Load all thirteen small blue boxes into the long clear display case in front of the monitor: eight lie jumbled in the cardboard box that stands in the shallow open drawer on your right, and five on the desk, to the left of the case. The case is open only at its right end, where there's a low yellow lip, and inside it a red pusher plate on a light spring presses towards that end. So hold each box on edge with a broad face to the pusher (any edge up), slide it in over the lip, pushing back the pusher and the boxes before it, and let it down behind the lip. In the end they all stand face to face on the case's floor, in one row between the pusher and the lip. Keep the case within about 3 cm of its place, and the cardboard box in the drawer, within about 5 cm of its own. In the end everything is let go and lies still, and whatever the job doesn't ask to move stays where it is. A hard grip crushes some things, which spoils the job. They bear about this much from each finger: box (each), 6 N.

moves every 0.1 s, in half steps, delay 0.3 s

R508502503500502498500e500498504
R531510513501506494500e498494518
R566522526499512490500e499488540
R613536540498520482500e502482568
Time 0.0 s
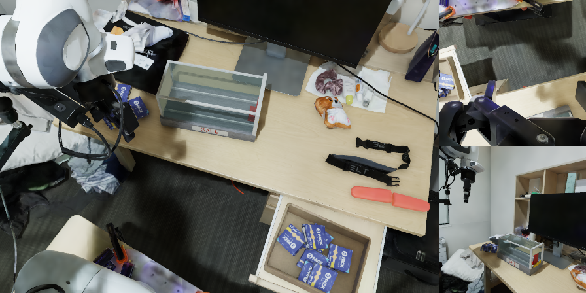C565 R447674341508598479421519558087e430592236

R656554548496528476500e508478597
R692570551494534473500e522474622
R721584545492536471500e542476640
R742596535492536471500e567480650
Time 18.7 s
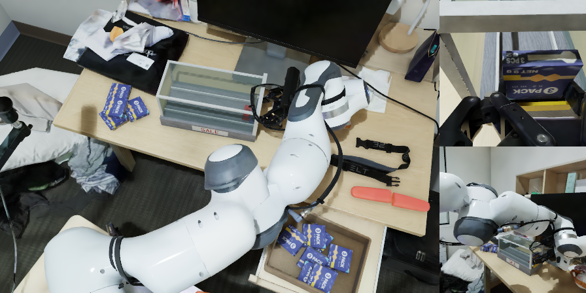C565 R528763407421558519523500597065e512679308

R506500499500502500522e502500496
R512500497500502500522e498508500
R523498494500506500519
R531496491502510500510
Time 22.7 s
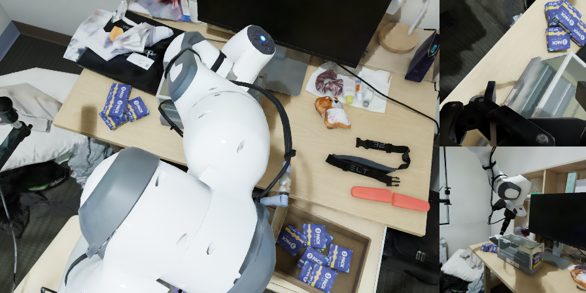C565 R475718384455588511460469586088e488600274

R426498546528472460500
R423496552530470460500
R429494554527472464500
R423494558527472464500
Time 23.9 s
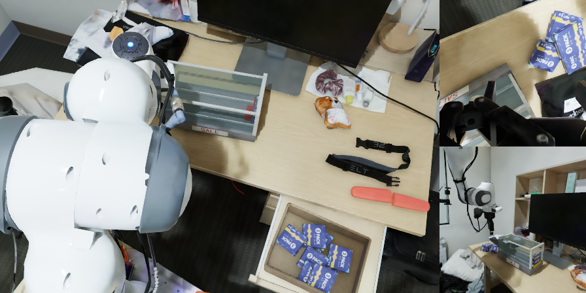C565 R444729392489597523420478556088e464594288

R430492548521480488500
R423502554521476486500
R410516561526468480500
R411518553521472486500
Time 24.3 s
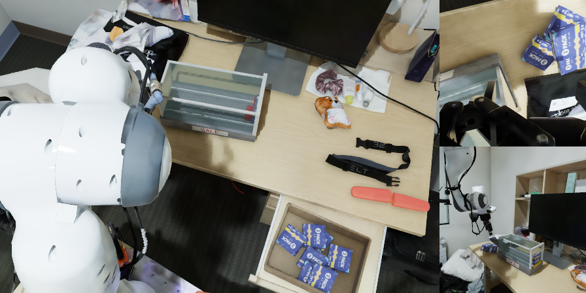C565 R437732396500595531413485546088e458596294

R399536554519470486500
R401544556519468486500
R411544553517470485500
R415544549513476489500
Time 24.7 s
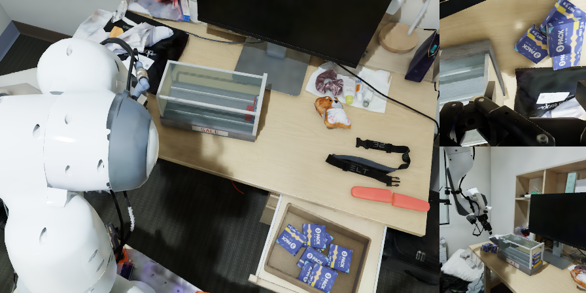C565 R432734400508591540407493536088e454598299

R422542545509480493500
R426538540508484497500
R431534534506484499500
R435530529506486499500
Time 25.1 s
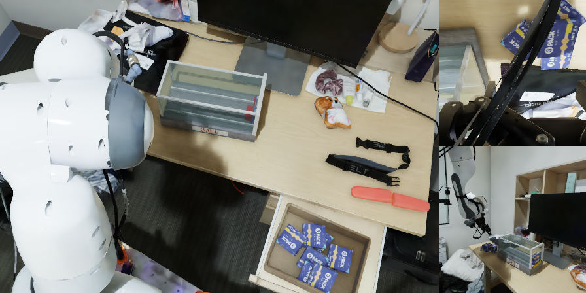C565 R425739405512588546404499526088e452602306

R440524523504488500500
R440520521504488502500
R440520519504488502500
R442520519504490502500
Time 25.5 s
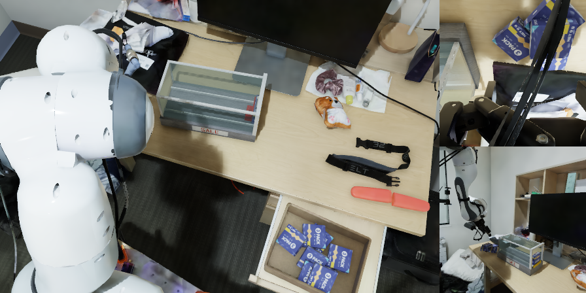C565 R423743407513587548403501524088e451605310

R440522519502490504500
R442518517502490504500
R445516513502490504500
R447512511502490504500
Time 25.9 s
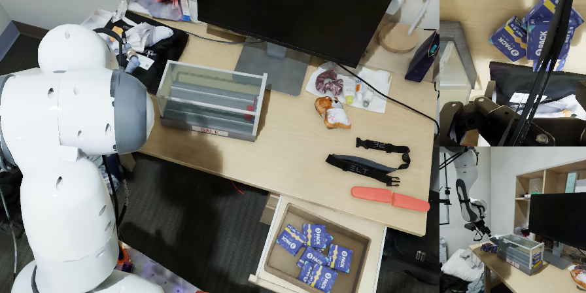C565 R421745409513586549403502523088e451606312

R449510510502490504500
R449508510504490504500
R449508508504490502500
R453506506502492504500
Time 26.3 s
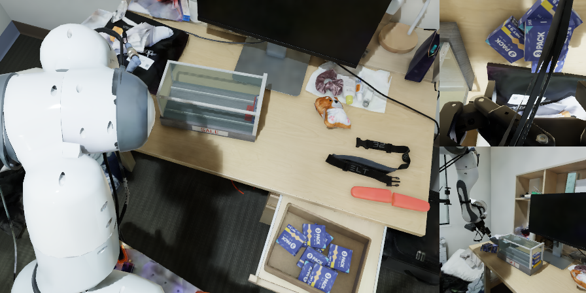C565 R421746409513587548403502523088e451608314

R465506505500494504500
R484502505
hold
hold
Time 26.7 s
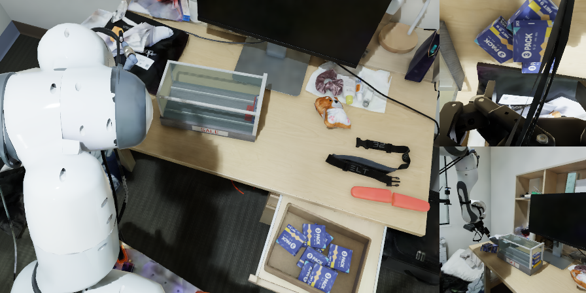C565 R415746410511586550402501520088e450608315

R504498498
R504498496
R504498496
R502498496
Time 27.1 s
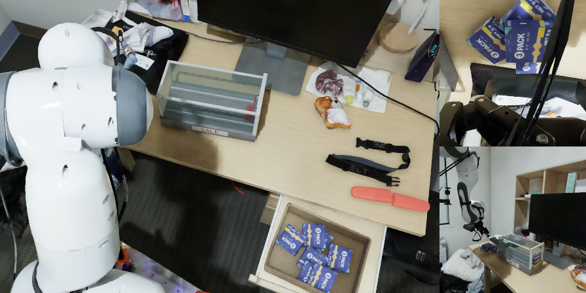C565 R414747411510586550402500520088e450609316

R500498496
R498498496
R498498496
R499498494
R501500494
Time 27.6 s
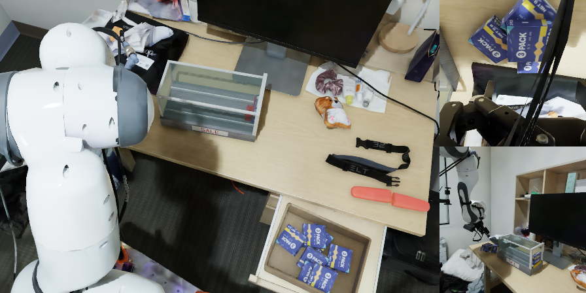C565 R414747411510586550402500519088e450609316

R502500496
R502498496
hold
hold
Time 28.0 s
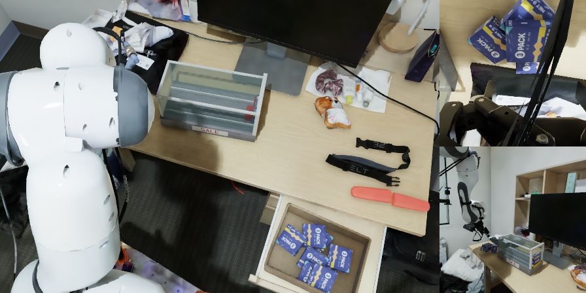C565 R414747411509586550402500519088e450609316

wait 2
R501520506
R503542510
R503566516502502498500
R502582524
R500572528
R499568534
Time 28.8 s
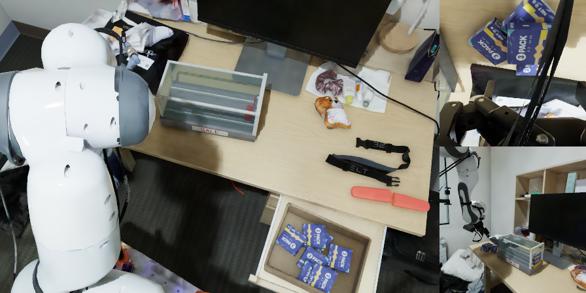C565 R414749410509586550401500517088e451611317

R501560534
R501556534504506498500
R501550530504506498500
R502546528
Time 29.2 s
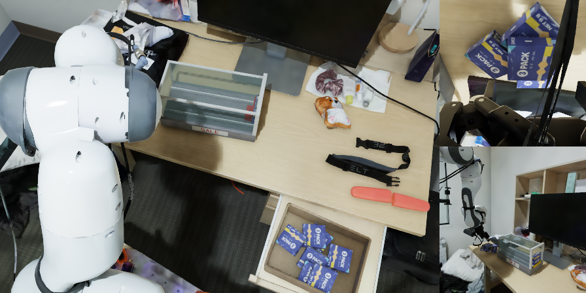C565 R414757411509587549401500517088e452615321

R502540526
R502538524
R502536522
R502532520
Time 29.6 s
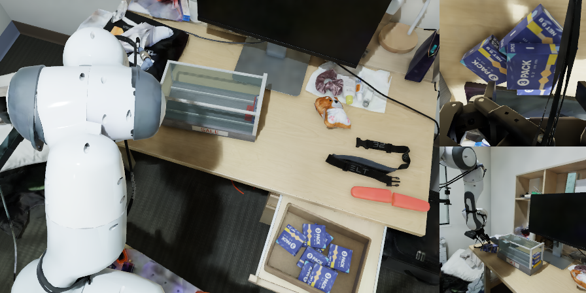C565 R415762413509587549401500517088e452620325

R502530520
R502530520
R502526518
R502522518
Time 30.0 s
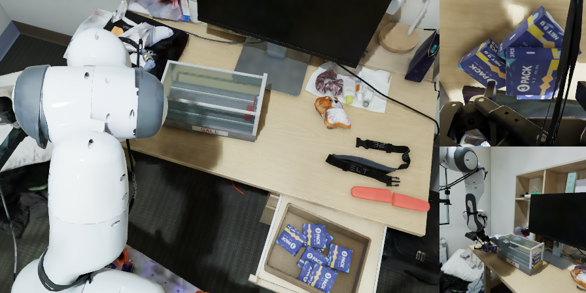C565 R415764413508586549401500517088e453622326

R503520516
R503518516
R503518516
R503518514
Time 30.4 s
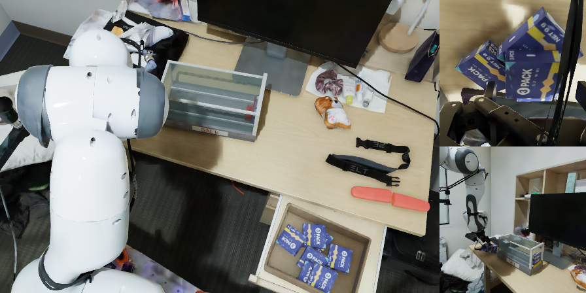C565 R415766414508586549401500517088e453623327

R499516512
R495512508
R495506506
R498500504
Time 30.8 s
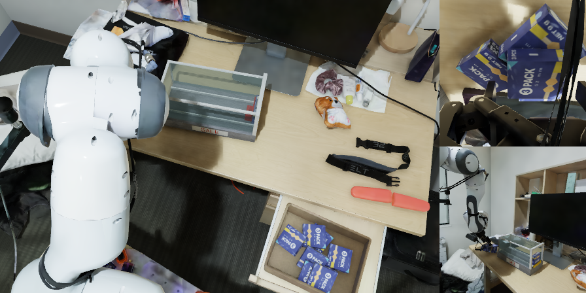C565 R415767415510586550402500518088e453624328

hold
R504496500
R504496498
R504498496
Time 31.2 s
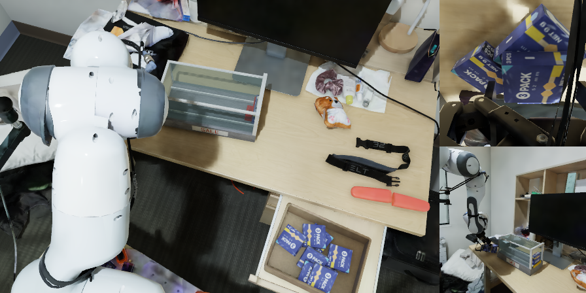C565 R414768416510586551402500519088e452626329

R504498496
R502498496
R502496496
R500496496
R500496496
R500496496500498500476
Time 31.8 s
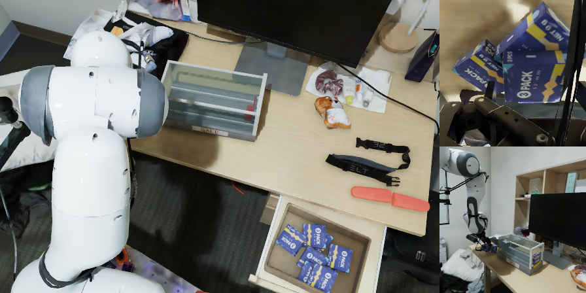C565 R415768416510586551402500520088e452626329

R500496496500498500476
R500496496498498500479
R500496496498500502490
R500496496
R500498496
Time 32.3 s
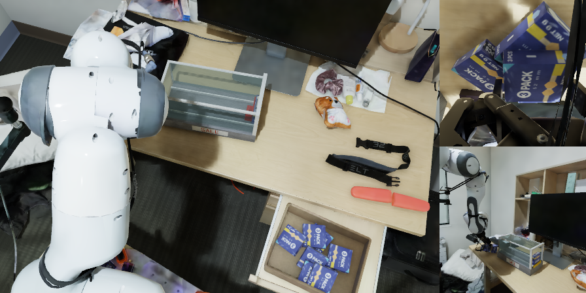C565 R415768416510585551402501519064e452626329

R500498496
hold
hold
hold
hold
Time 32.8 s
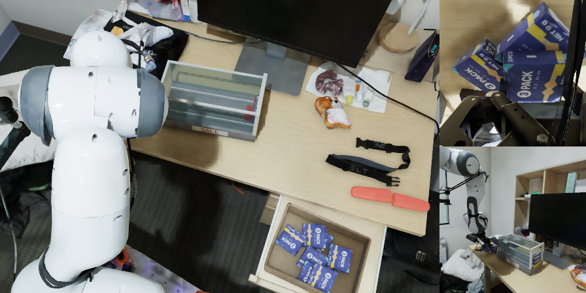C565 R415768416510586551402500519064e452625329

hold
R500486500
R500472500
R500452500
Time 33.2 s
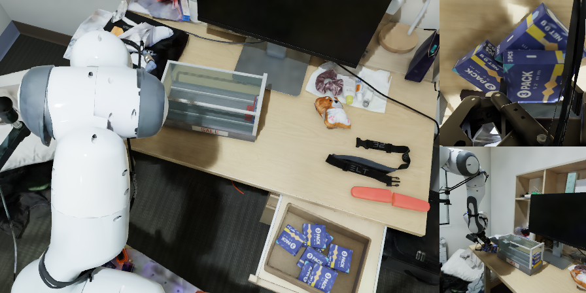C565 R415768416510586550402500519064e452625328

R500436500
R498448498
R498464496
R499484494
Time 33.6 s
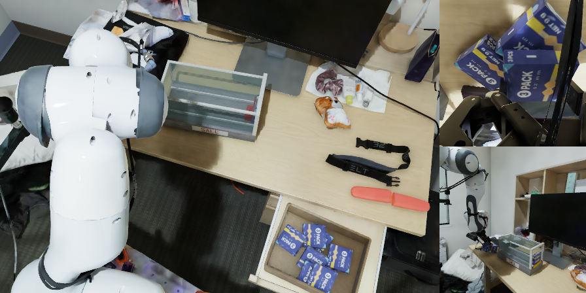C565 R415763416510586550402500519064e453623327

R497498494
R496502496
R494502497
R496500502
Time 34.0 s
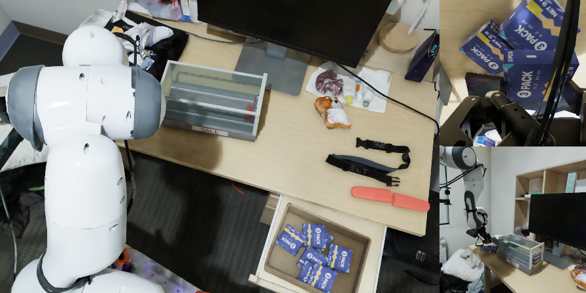C565 R415759416510586550402500519064e452619324

R498500502
R500502504
R500504502
R500504502
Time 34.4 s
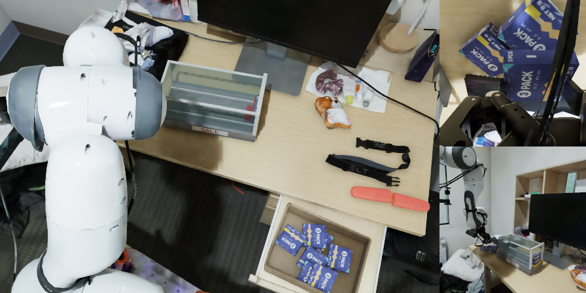C565 R415758415509586550402500519064e453619324

R500504502
R500504502
R502504502
R516500477
R530496450500502500500
R528492452
R541480443499508508500
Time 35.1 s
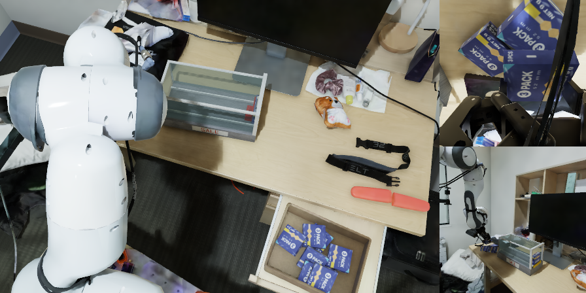C565 R415758415509586550402500519064e453619324

R548470436497514514500
R550464428494516520500
R561462423492520523500
R565460421492522527500
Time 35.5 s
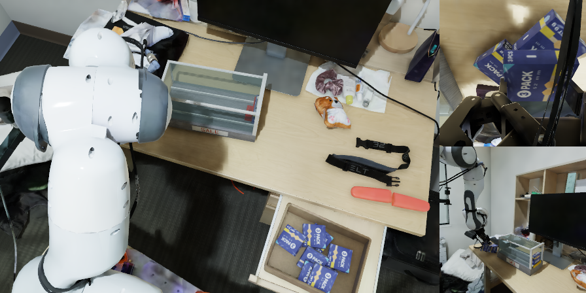C565 R420760408510588547402499522064e456616322

R562462429492522525500
R564464433492522527500
R568464436490524527500
R563466443490522525500
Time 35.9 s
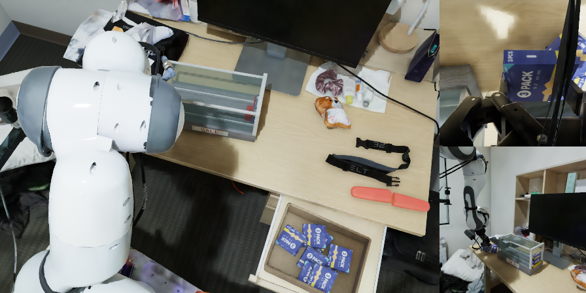C565 R430758398504591542406490532064e462612316

R571466448490522525500
R574464452490522527500
R572466456492520525500
R572468462492518523500
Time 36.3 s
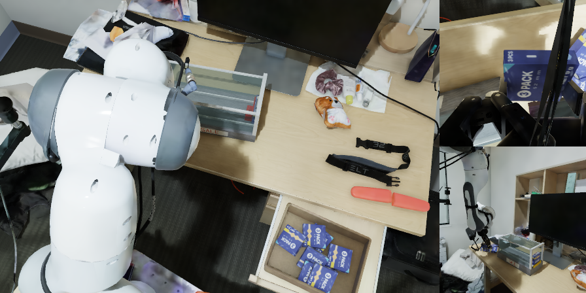C565 R440755390497593536412481543064e468608311

R555470469496514518500
R555470471496514518500
R542474476497510514500
R546476478495512514500
